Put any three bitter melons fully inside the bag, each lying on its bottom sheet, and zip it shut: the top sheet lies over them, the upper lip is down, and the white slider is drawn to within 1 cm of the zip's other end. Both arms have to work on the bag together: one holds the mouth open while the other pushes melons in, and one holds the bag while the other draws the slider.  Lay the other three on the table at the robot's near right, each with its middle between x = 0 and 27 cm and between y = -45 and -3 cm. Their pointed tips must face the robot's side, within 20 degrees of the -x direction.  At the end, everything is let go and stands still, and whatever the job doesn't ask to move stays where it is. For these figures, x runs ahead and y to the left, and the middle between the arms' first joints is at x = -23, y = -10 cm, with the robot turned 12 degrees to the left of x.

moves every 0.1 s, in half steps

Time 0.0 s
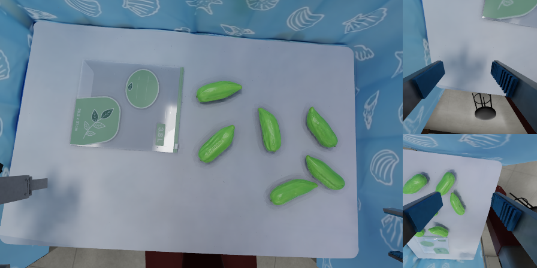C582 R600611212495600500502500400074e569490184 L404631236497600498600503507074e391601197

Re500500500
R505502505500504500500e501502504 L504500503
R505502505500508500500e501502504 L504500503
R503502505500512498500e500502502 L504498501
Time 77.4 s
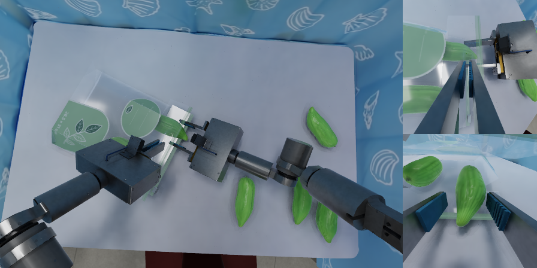C582 R488654268417541539542499591059e573564224 L480637259549578540585468457005e408614189

R524502485505502511500e537526509
R515500492503502507500e529518506
R517502492501504508500
R520502487505502511500
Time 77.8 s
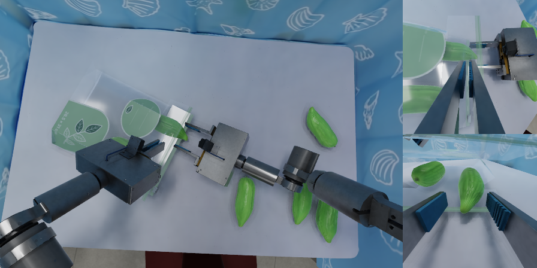C582 R492654266415533541544500590059e578568225 L480637259549578540585468457005e408614189

R522504485505502511500
R522502485505502511500
R524502485505502511500
R516500490503502507500
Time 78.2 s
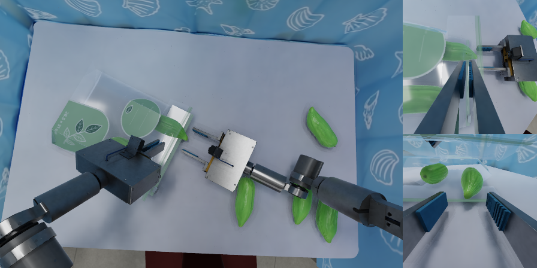C582 R497655263414526543545500589059e582573225 L480637259549578540585468457005e408614189

R507500497500502502460
R502500500500500500460
R500500500500500500477
R500500500500500500489
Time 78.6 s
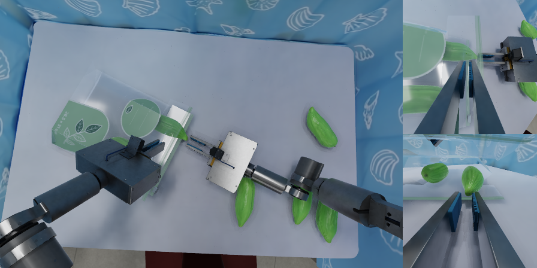C582 R497655262414526544545500589015e583574224 L480637259549578540585468457005e408614189

hold
hold
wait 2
R489500507
R478500511
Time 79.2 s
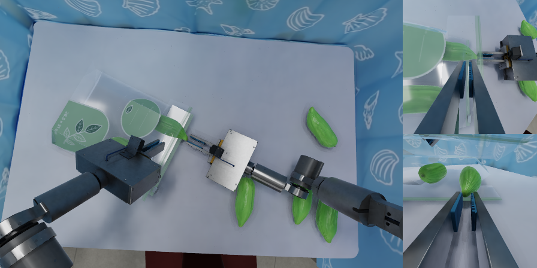C582 R497654264414525544546500589013e582574224 L480637259549578540585468457005e408614189

R476502511
R476502511
R474500510
R474500510
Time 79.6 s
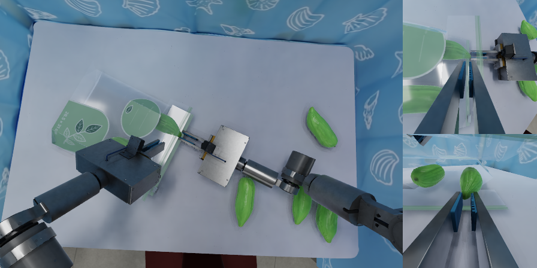C582 R491654267414525544546500589013e579575223 L480637259549578540585468457005e408614189

R476500513
R483500508
R483500508
R478502511
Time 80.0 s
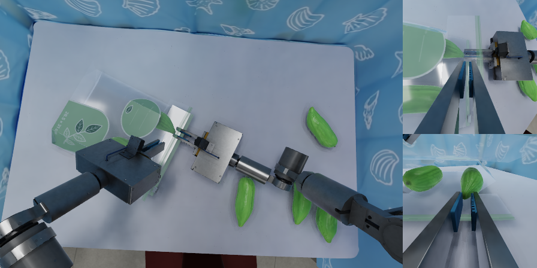C582 R487654269414525544546500589013e576577222 L480637259549578540585468457005e408614189

R476502511e493514493
R476500511
R476500513
R474500510
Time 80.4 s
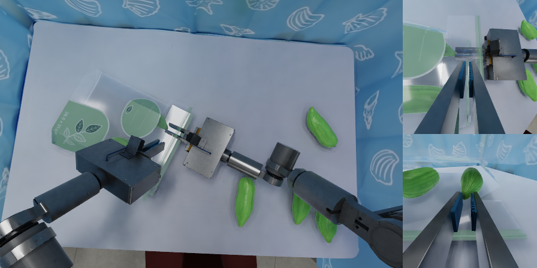C582 R482654272414525544546500589013e574579220 L480637259549578540585468457005e408614189

R474500510
R483502508
R503496496500500500540
R518490488500500500540
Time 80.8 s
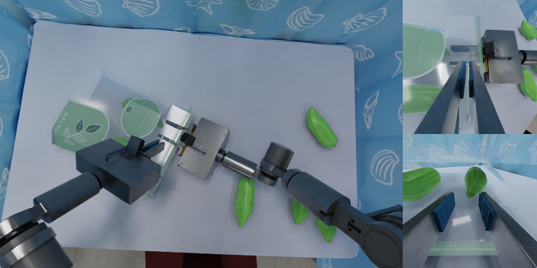C582 R479654271414526543545500589044e572579220 L480637259549578540585468457005e408614189

R521486491500500500537
R523488491500500500521
R521488491500500500505e528486514
R519488493e528488514
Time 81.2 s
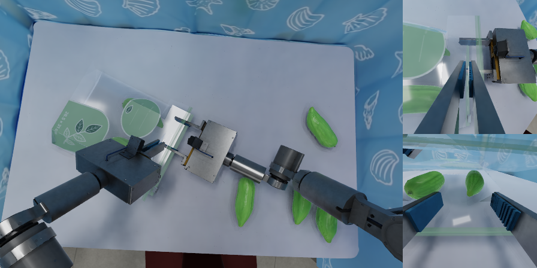C582 R484651269414526543545500589073e577575223 L480637259549578540585468457005e408614189

R519490495
R510494497
R528472488
R552448473
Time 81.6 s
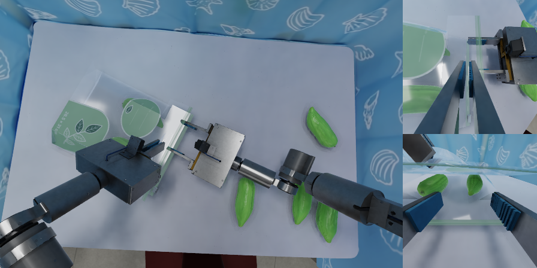C582 R489647265413526543544500590073e581570225 L480637259549578540585468457005e408614189

R536466489
R510492503
hold
hold
R501500496e500500500
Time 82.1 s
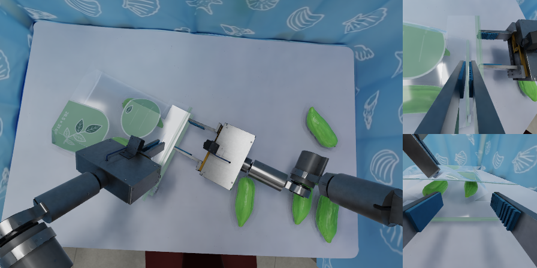C582 R493644266414525544545500589073e585565227 L480637259549578540585468457005e408614189

R501500490498496500500e498494500
R505502480494492499500e494484501
R510504473490488497500e492474501
R517506466489484492500e492466503
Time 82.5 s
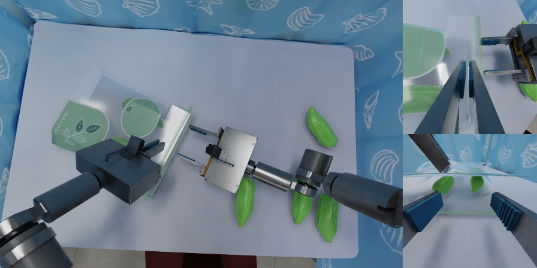C582 R495645261412530536539505592073e584562227 L480637259549578540585468457005e408614189

R527508464488482488500e490458501
R539512465484482486500e488454500
R555516469480484481500e488452498
R574518474479488477500e486448496
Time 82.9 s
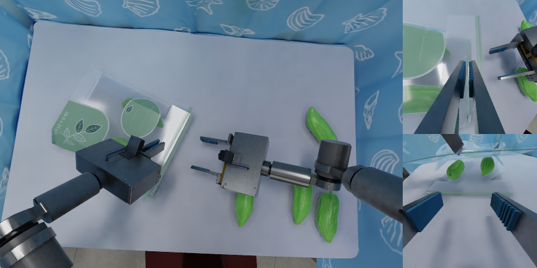C582 R505648253413545520529515595073e581551227 L480637259549578540585468457005e408614189

R591516483480490473500e487446494
R604514491478496469500e487444490
R619508501478502467500e488444488
R630498510481506465500e488444486
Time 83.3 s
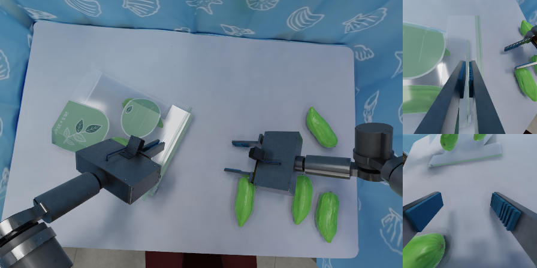C582 R530651251426567509533525591073e579540225 L480637259549578540585468457005e408614189

R637490517483512463500e490446484
R640480522485516464500e490448482
R638470524487520464500e492452483
R630464525491522466500e493456481
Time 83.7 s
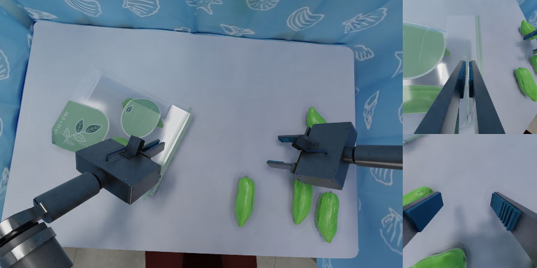C582 R560646256449585508552524582073e577529221 L480637259549578540585468457005e408614189

R618458523492522471500e494464483
R602458519495522477500e496470485
R583464516499518482500e498476488
R559472510498514486500e497482492
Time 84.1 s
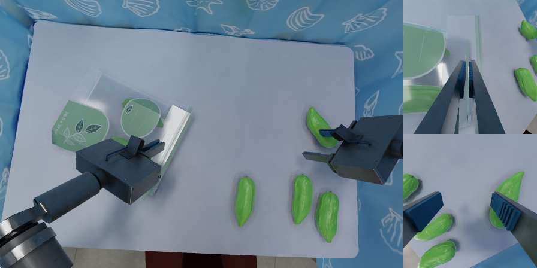C582 R579639259464593511567517572073e576523218 L480637259549578540585468457005e408614189

R534482505499508492500e499490494
R512494502e500498498
hold
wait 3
R530520504499512490500e492514503
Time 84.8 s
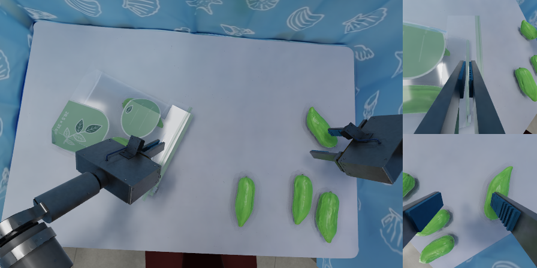C582 R585638260469594513571514569073e575522218 L480637259549578540585468457005e408614189

R585554510500534470500e473538506
R595556512503536466500e469542504
R544524504502516484500e486520502
R506504499
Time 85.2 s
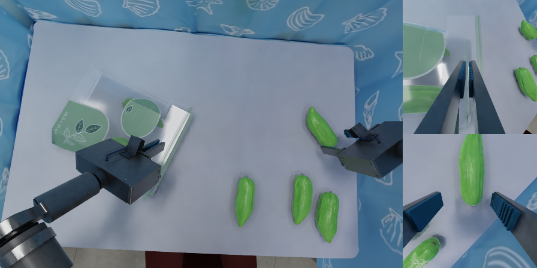C582 R598646261488598517584501554073e571528218 L480637259549578540585468457005e408614189

hold
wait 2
R501510506
R502520512
R502524512
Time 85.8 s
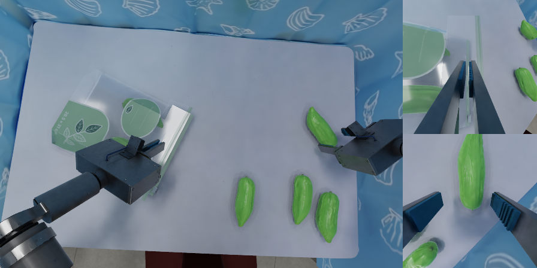C582 R598648263488598517584501555073e572530219 L480637259549578540585468457005e408614189

R504524513500502500500
R503526508e523508511
R502528502e523504509
R500528500
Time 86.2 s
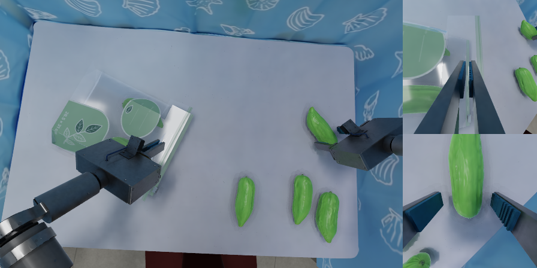C582 R598654265488598518584501554073e575532222 L480637259549578540585468457005e408614189

R500528498
R500520498
R500508500500500500460
R502502502500500500460
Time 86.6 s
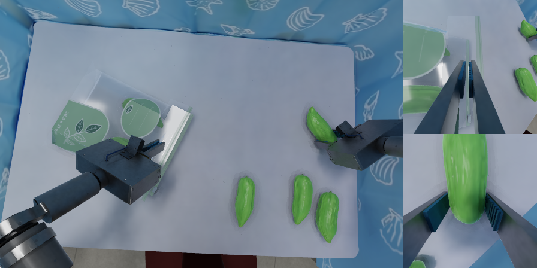C582 R598657265488598518584501554050e576535222 L480637259549578540585468457005e408614189

R502500500500500500460
R500500500500500500460
R500500500500500500460
R500500500500500500460
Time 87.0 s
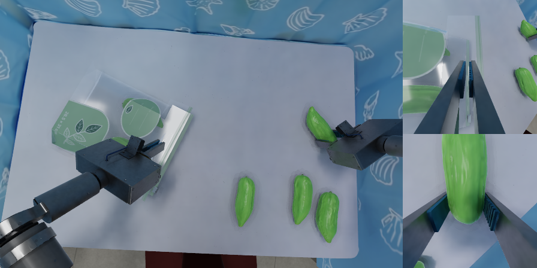C582 R598657265488598518584501554045e576534222 L480637259549578540585468457005e408614189

R500466500
R500432500
R500422502e501436478
R498422502e503436476
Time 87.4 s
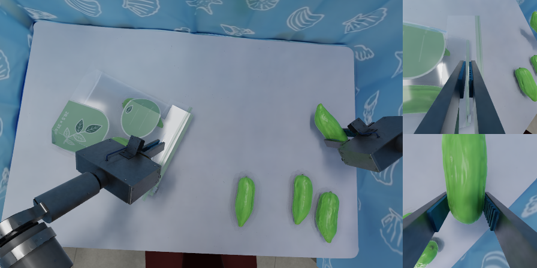C582 R598644264488598517584501554045e575526219 L480637259549578540585468457005e408614189

R500456502
R502490500
hold
hold
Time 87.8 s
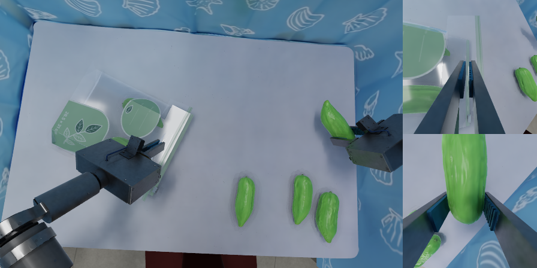C582 R599640265488598518584500554045e575522218 L480637259549578540585468457005e408614189

hold
R493502503e496502499
R480508509504496501490e496502499
R461516517508490503490e498502502
R444522524511486506490e498506502
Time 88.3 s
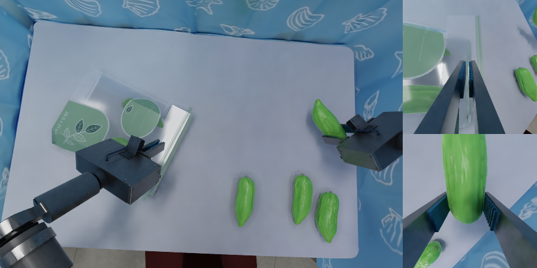C582 R593643267485597521582500558045e575522218 L480637259549578540585468457005e408614189

R429526528515484506490e497506504
R415530528519482507490e497506504
R405528529521482505490e497508504
R399526526520486505490e497508506
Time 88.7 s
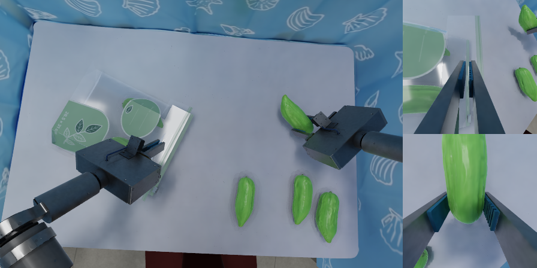C582 R573649274478592533572493569045e574524219 L480637259549578540585468457005e408614189

R396524522520486503490e499510506
R395520515518488501490e499510506
R398514506514492500490e499510506
R404512494510494497490e501510506
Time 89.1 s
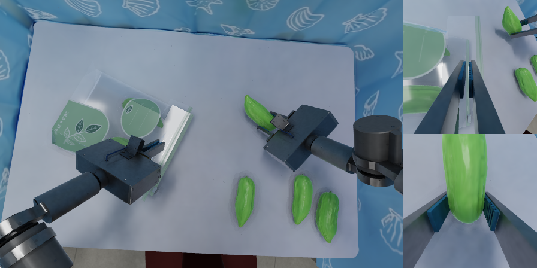C582 R550653276474587542565484574044e574526220 L480637259549578540585468457005e408614189

R411510483505496495490e501512508
R417506470501496492490e503512508
R425504459495496491490e501512506
R431502448489496492490e509514509
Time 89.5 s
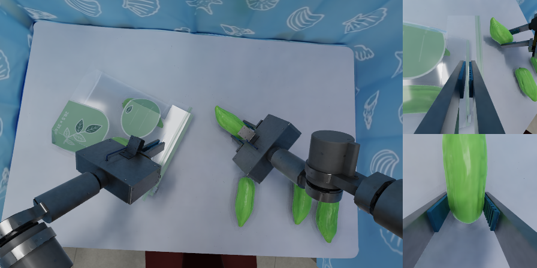C582 R532654269478589540561480577044e574529222 L480637259549578540585468457005e408614189

R436498438485494492490e505512509
R441494433481492491490e505512507
R448490428479492493490e505512507
R454486429478490497490e505510507
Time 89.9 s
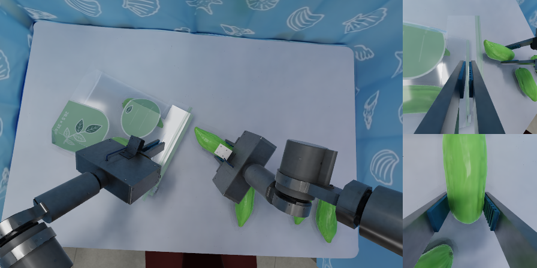C582 R520652254481595526554488584044e575531223 L480637259549578540585468457005e408614189

R459484434478488497490e505510505
R464484440480490497490e503510505
R471484449484490500490e503508505
R481486463490492501490e504504503
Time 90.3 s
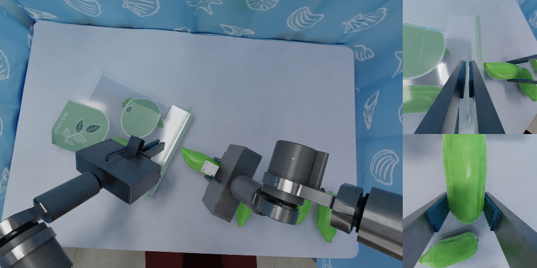C582 R513648242481597512546498589044e576533224 L480637259549578540585468457005e408614189

R491492479494496501490e502502502
R497498493e502502500
hold
hold
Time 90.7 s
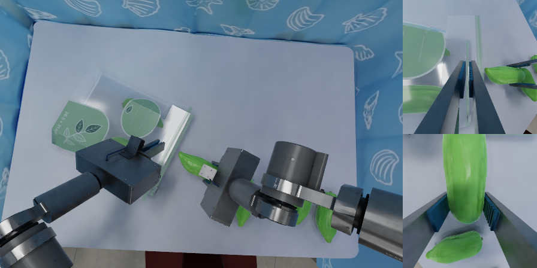C582 R512648240480598510545500589044e576534225 L480637259549578540585468457005e408614189

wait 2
R489502505
R479506509
R476510511
R478510511
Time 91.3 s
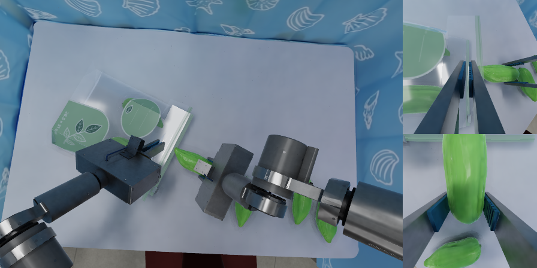C582 R508649243480598510546500589044e574537225 L480637259549578540585468457005e408614189

R479510509
R481508507
R481508507
R479508509
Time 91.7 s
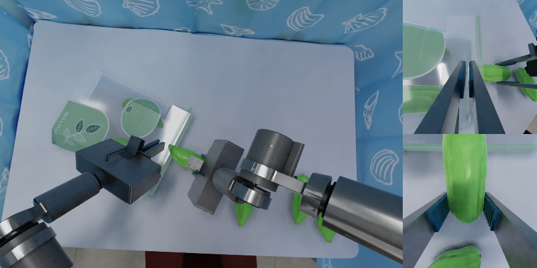C582 R504651246480598510546500589044e571541224 L480637259549578540585468457005e408614189

R477508509
R477510509
R476510511
R481506507
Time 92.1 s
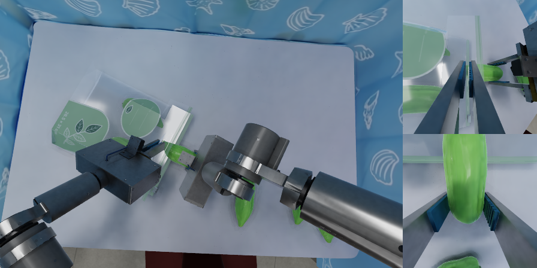C582 R500653248480598510546500589044e567545223 L480637259549578540585468457005e408614189

R481508505
R478510511e482532495
R476510511e481534493
R477510509
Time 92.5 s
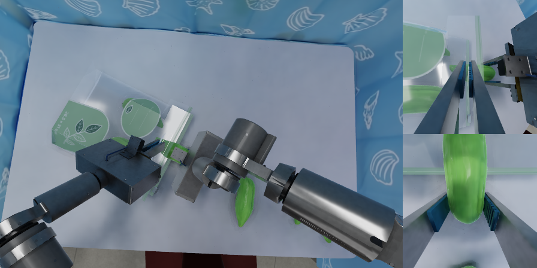C582 R495655251480598510546500589044e563551222 L480637259549578540585468457005e408614189

R479508507
R481506505
R490504503500500500514
R496502499500500500513
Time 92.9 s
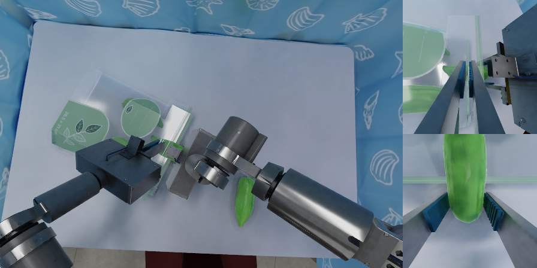C582 R492656252480598510546500589055e560554220 L480637259549578540585468457005e408614189

R500500500500500500507
hold
hold
hold
hold
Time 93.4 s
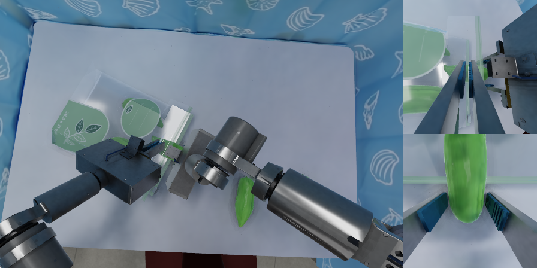C582 R492656252480598510546500589058e561553221 L480637259549578540585468457005e408614189

R504500499507500511500
R507500495513500524500
R514500502516500529500
R514500500516500529500
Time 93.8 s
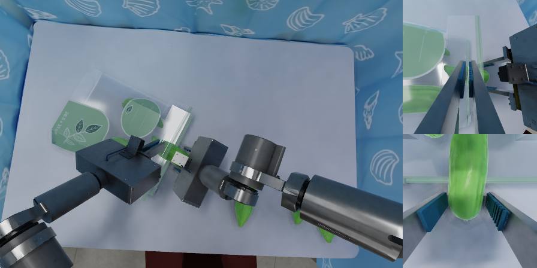C582 R492656249463591518545500589058e570548224 L480637259549578540585468457005e408614189

R514500498514500528500
R512500498514498526500e493458491
R506498499510498514500
R504498499508496513500
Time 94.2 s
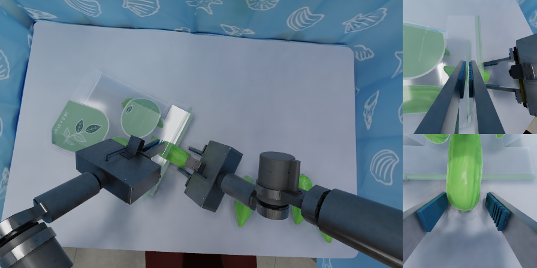C582 R495657249449582526546501589058e568540222 L480637259549578540585468457005e408614189

R505498497509500520500e406466438
R506496499512498516500
R504498501510500518500
R506500499508500517500e514522514
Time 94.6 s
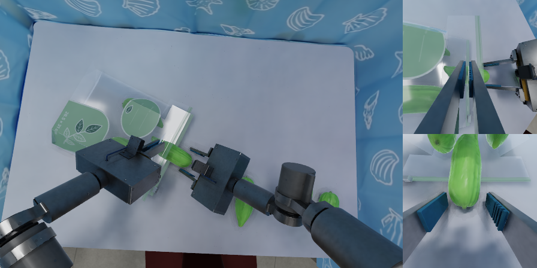C582 R496656249438572531545500589058e557538216 L480637259549578540585468457005e408614189

R507500497508502515500e529524522
R506500499506502513500
R504500499505502511500
R504500499505500511500
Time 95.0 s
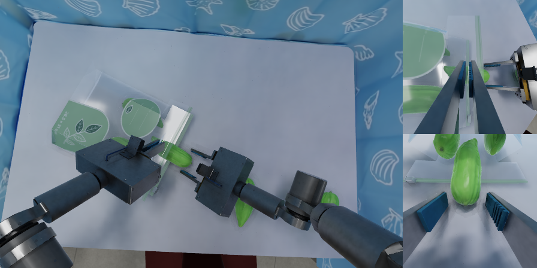C582 R496656248432564535545500589058e562543219 L480637259549578540585468457005e408614189

R504502499505500511500e545528527
R506502499505500509500e552530530
R508500501503502510500
R504500499503502508500
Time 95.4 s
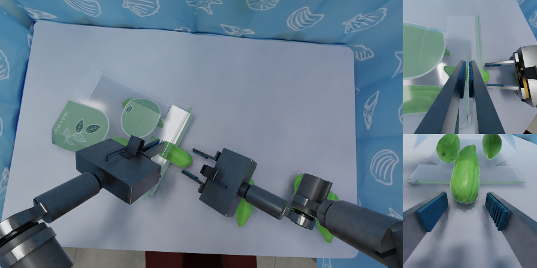C582 R497656248427558537545500589058e569549223 L480637259549578540585468457005e408614189

R503500496503502508500
R504500499505500509500e540534516
R504502499505500509500e548536517
R506502499505502511500
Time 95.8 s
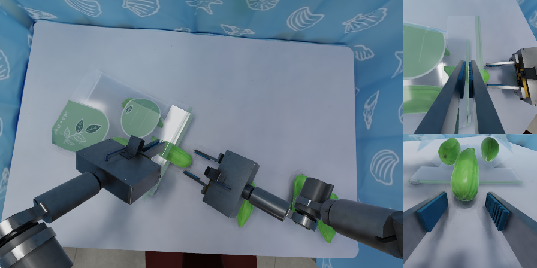C582 R498656247424553539546500589058e575554226 L480637259549578540585468457005e408614189

R504500499505500511500
R504500499505500509500
hold
Re512506504
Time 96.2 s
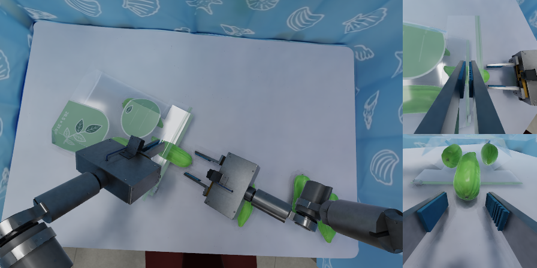C582 R499656247421546540545500589058e577559226 L480637259549578540585468457005e408614189

Re512504504
hold
hold
hold
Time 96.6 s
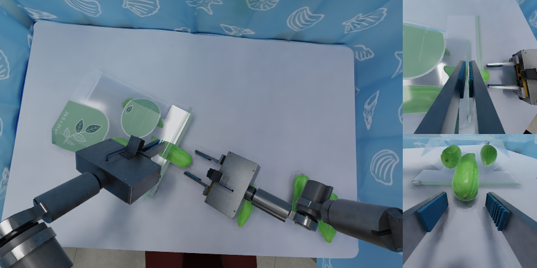C582 R499656247421546540545499589058e578560226 L480637259549578540585468457005e408614189

R500500500503500508468
R498500500506500515468
R500502500505500509491
hold
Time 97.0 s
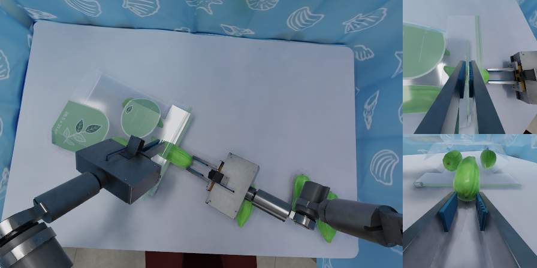C582 R499656247418540542545500589027e579565226 L480637259549578540585468457005e408614189

R489500505
R478500511502500502500
R478500513
R476500511502500502500
